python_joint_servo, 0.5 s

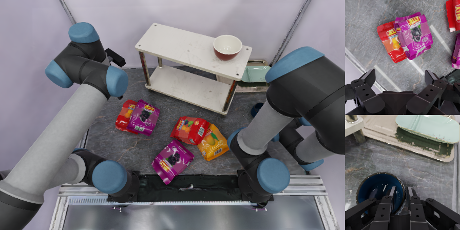R joints -243 -88 158 -175 -53 -77, 387 -436 61, 63 11 -77, 29 -95 11, 19. L joints -203 -117 116 -89 -90 17, 328 314 313, 1 1 -100, -65 -76 -1, 85. Camera -160 32 947, 50 4 -86, 0 -100 -5
right.servo_j([-4.233, -1.530, 2.758, -3.047, -0.921, -1.347])
right.gripper.move(0.019)
left.servo_j([-3.548, -2.045, 2.027, -1.557, -1.564, 0.305])
left.gripper.move(0.085)

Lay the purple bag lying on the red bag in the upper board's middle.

right.servo_j([-4.309, -1.867, 2.727, -2.622, -0.904, -1.441])
right.gripper.move(0.029)
